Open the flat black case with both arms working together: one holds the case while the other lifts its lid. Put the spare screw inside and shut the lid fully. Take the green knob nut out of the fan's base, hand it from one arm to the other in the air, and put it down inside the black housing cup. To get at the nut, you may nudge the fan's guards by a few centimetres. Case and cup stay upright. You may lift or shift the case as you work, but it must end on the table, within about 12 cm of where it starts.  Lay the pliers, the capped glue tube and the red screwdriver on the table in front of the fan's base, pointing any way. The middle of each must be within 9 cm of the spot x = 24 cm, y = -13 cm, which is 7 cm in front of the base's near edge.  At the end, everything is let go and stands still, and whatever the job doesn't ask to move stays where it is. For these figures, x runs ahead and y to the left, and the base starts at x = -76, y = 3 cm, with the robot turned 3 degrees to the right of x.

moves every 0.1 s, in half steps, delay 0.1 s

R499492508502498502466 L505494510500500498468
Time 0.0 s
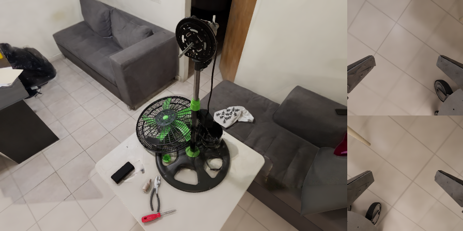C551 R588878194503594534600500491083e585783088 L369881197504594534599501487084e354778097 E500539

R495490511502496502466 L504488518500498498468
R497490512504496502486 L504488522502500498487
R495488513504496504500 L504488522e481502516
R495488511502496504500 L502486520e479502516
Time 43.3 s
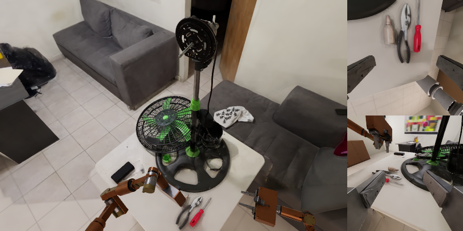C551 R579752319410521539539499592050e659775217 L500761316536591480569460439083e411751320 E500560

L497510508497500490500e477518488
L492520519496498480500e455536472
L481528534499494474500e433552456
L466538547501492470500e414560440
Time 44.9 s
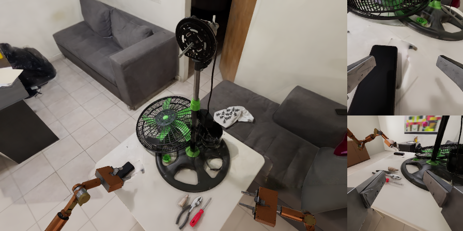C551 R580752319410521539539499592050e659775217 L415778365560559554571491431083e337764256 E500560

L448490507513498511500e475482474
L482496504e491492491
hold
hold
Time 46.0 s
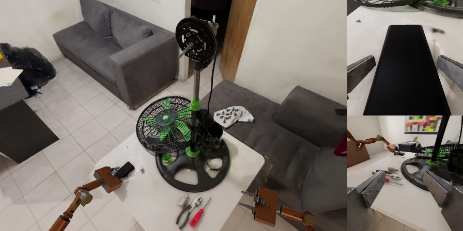C551 R580752319410521539539499592050e659775217 L414793371557558559572500431083e340767252 E500560

hold
hold
hold
R502500500500500500533 L500500500500500500492
R500500500500500500533 L500502500500500500492
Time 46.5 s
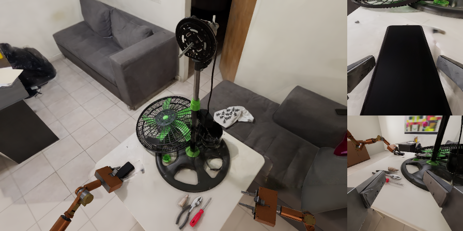C551 R580752319410521539539499592069e659775217 L414793372557558559572500431079e340767252 E500560

R500500500500500500514 L500500500500500500485
L502500500500500500485
L500500500500500500485
L500500500500500500485
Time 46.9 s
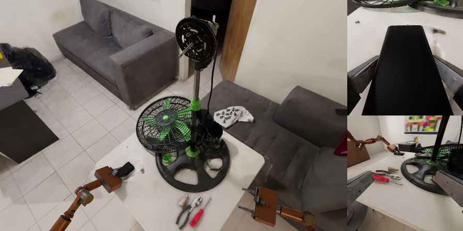C551 R580752319410521539539499592083e659775217 L414793372557558559572500431065e340767252 E500560

L500500500500500500486
L500500500500500500492
L500500500500500500492
R500460500 L500456500500500500492
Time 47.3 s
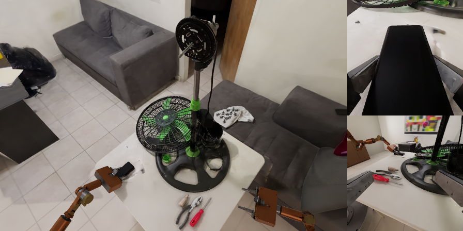C551 R580752319410521539539499592083e659775218 L414793372557558559572500431064e340767253 E500560

R500420500 L500410500
R500446500 L500438502
R500486502 L500486502
R502500502
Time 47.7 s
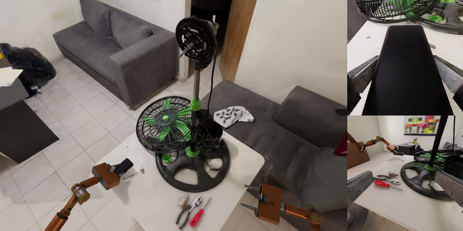C551 R580742319410521539540499592083e662774223 L413782372556558559572500431065e338765256 E500560

hold
L518496498500504498490e507504505
L572486493499512494490e523512530
L637470483497524488490e546520560
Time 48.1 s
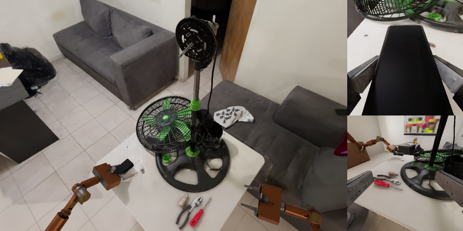C551 R580742319410521539540499592083e662774223 L419782371559558556570498428065e342766261 E500560

L692450468496536484490e569522590
L724428450496548484490e585516614
L738412425499556488490e601504631
L732400402503560492490e609488636
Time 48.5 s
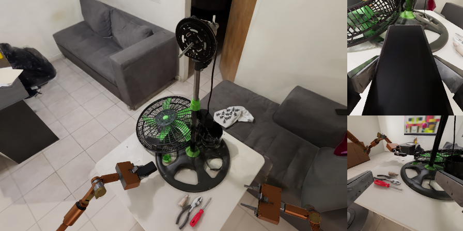C551 R580742319410521539540499592083e662774223 L465768360580552530541489410064e358768281 E500560

L710400382506562497490e611470636
L675404377511560505490e609452630
L637420378513554509490e601442615
L598442392513546511490e583442590
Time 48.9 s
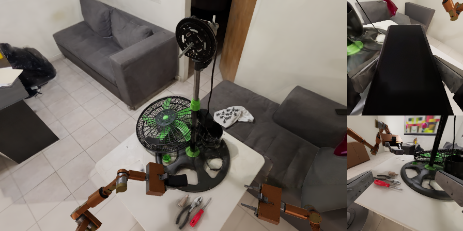C551 R580742319410521539540499592083e662774223 L504749333584553496498495400064e379761306 E500560

L563460420513534509490e563450566
L534478453507520505490e536470537
L511492485502508502490e514486515
L502498498
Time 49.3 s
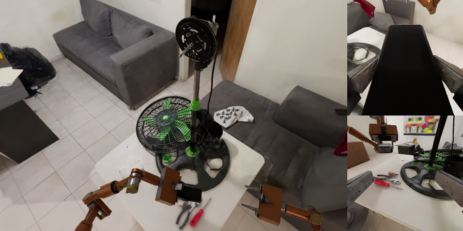C551 R581742319411521540540499591083e662774222 L513744321580558484480499402064e389754317 E500560

hold
hold
hold
hold
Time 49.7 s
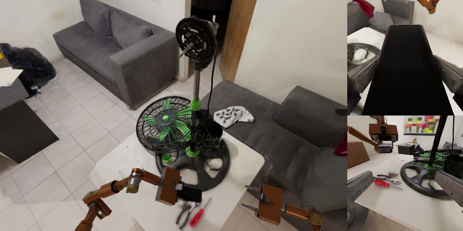C551 R581742319411521540540499591083e659775223 L513744321580558484481499402064e390753318 E500560

R476504502501496506500e482510506
R412512507504488516500e444532524
R342516506506478523500e404548546
R299510497507472527500e383548558
R306500486508472523500e391536555
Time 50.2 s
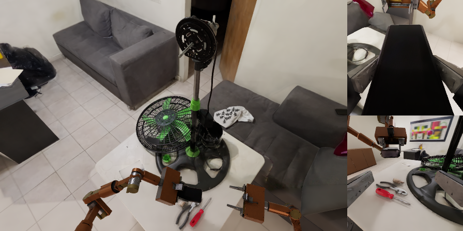C551 R552746319404506527527501596083e647781229 L513744321580558484481499402064e389753318 E500560

R366494484508482515500e426520540
R445494490503492506500e469508513
R490498497
hold
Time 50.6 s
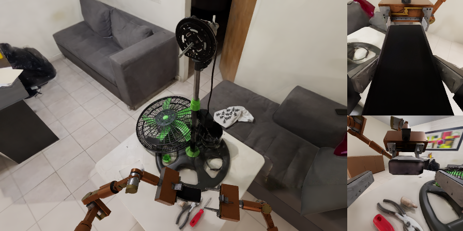C551 R533745317402498517517499598083e634785236 L512744321580558484481499402064e389753317 E500560

hold
hold
R473504509e478504506
R419512518e440510522
R409512517e436510524
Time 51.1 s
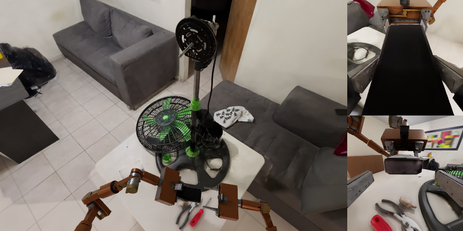C551 R527746319402499518518499598083e631785237 L513744321580558484481499402064e389753317 E500560

R454504507e469504511
R490500501
hold
hold
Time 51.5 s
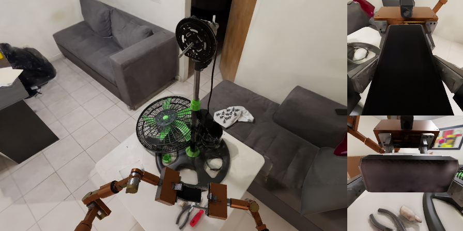C551 R520747319402499517517499598083e624786239 L512744321580558484481499402064e389753317 E500560

hold
R502498500e500500500
R504494502e502500502
R502494502e502500502
R502496502e500500500
hold
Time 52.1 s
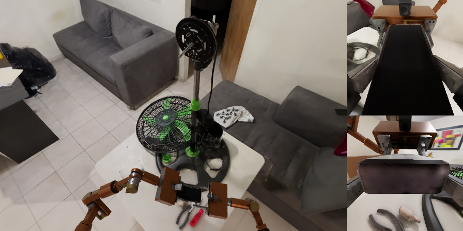C551 R520746320402498518518499598083e624786240 L512744321580558484481499402064e389753317 E500560

hold
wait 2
R500500500498500500493
R500500500500500500493
R500500500500500500486
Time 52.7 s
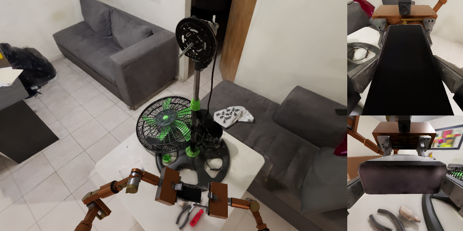C551 R521746320402498518518500598077e624786240 L512744321580558484481499402064e389753317 E500560

R500500500500500500486
R500500500500500500486
R500500500500500500486
R500500500500500500487
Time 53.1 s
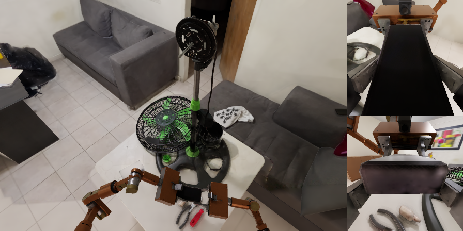C551 R521746320402498518518500598063e624786240 L512744322580558484481499402064e389753317 E500560

R500500500500500500493
R500500500500500500493
R500500500500500500493
hold
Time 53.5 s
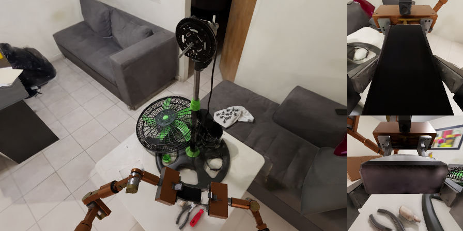C551 R521746320402498518518500598063e624786240 L512744322580558484481499402064e389753317 E500560

hold
hold
L500500500500500500514
L500500500500500500512
hold
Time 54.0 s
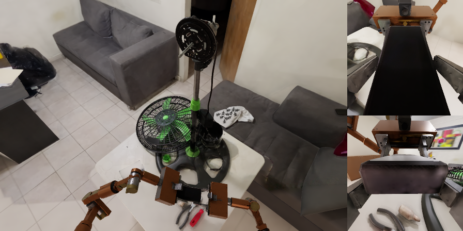C551 R520747320402499518518499598063e624786240 L512744322580558484481499402077e389753317 E500560

hold
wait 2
L500492500
L500484500
L500490500
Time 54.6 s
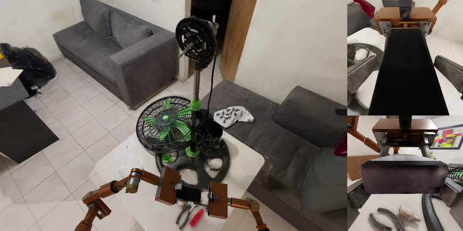C551 R520747320402499518518499598063e624786240 L512743322580557484481500402076e389753318 E500560

hold
hold
hold
L500500500500500502495
L500500500500500502495
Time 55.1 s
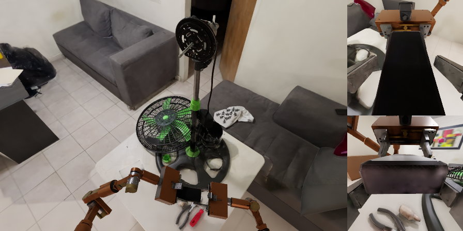C551 R520747320402499518518499598063e624786240 L512742322580558485481500402073e390752318 E500560

L500498500500500500493
L500500500500500500493
L500500500500500500493
L500500500500500500493
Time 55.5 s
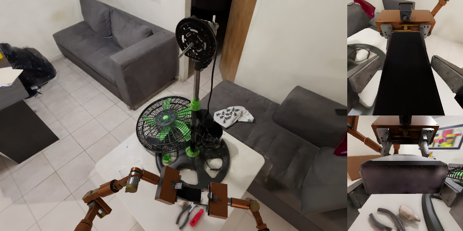C551 R520747320402499518518499598063e624786240 L512742322580558484481500402065e390752319 E500560

L500500500500500500493
L500500500500500500495
L500500500500500500495
L500496502484500504507
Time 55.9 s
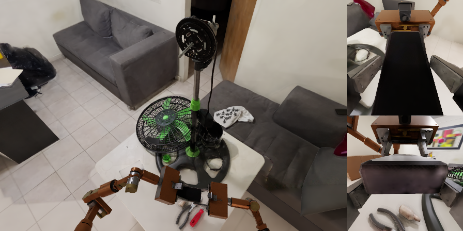C551 R520747320402499518518499598063e624786240 L512742322580558484481500402064e390752319 E500560

L500490504466500505500
L503488506462500506500
L503490506463500508500
L503488506463500508500
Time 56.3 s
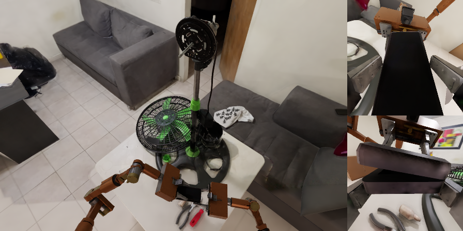C551 R520747320402499517517500598063e624786240 L513740322578555469482473405064e393750321 E500560

L503488510463500508500
L501490508463500508500
L501490508460498506500
L503490508460498506500
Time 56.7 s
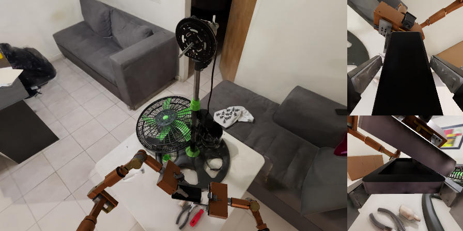C551 R520747320402499517517500598063e625786240 L513738324575548454484447417064e397748323 E500560

L503492508461500508500
L503494510461500510500
L503494510463500508500
L503496506478500504500
